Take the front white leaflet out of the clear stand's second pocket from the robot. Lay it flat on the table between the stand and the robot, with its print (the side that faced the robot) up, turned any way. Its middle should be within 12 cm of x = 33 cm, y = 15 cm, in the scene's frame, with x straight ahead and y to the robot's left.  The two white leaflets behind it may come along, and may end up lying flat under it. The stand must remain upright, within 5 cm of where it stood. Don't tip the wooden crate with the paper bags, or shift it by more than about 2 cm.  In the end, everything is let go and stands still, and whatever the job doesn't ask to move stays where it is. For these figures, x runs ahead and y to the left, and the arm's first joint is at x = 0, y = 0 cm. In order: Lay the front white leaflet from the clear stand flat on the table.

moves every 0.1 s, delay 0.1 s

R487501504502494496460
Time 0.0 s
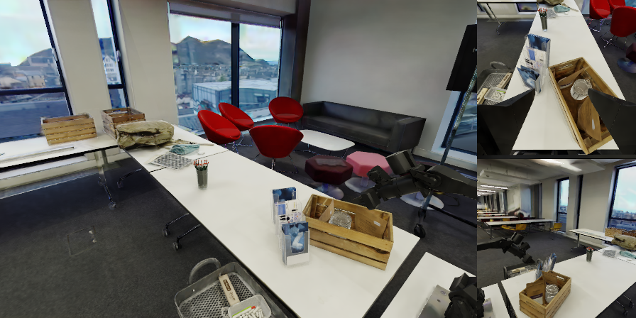C523 R612620438451564559577500564087

R474502507504488491460
R457507511507481486460
R448511514509477484480
R439521516510473481500
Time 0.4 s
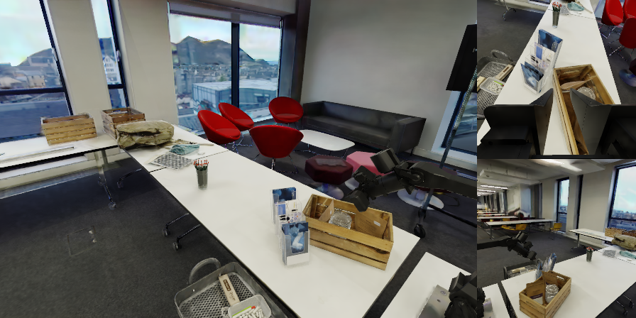C523 R600623441449568553563486577028

R435525517510471480500
R436531517510471480500
R440533516511471480500
R451534516510473481500
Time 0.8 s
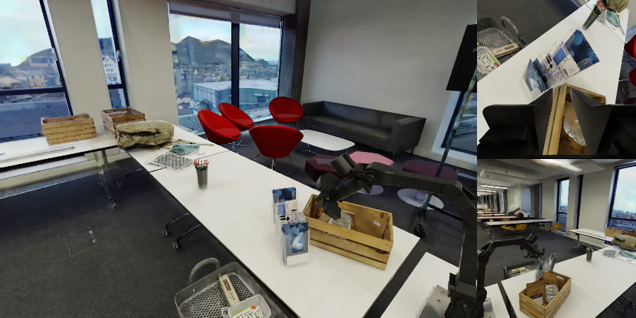C523 R575635448449575542521463591028

R460533514509474482500
R473526511508479485500
R482521509506483488500
R492511506504491494500
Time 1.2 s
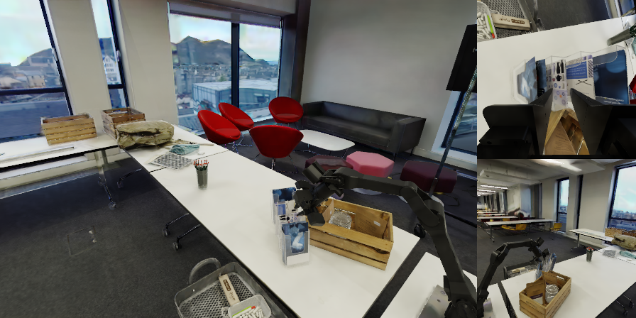C523 R560648453455582535480453586028

R497502502501497498500
hold
hold
hold
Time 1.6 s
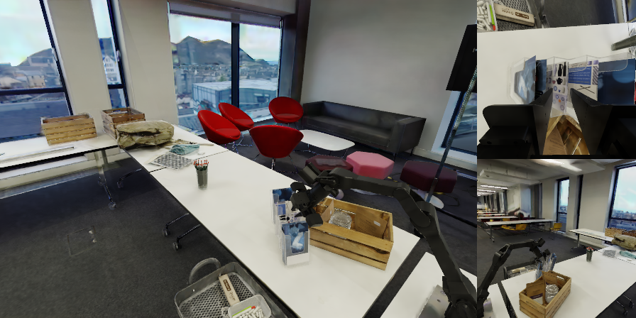C523 R559649453456583533474452584028

hold
hold
hold
hold
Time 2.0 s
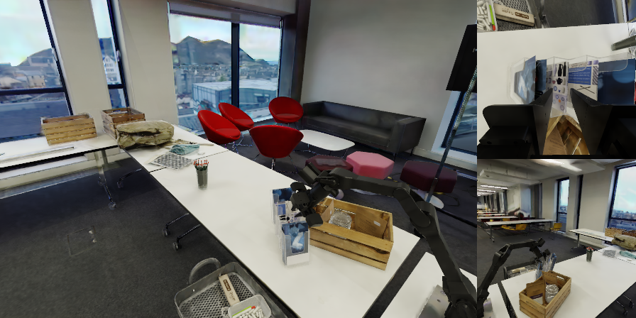C523 R559649453456583533474452584028

hold
hold
hold
hold
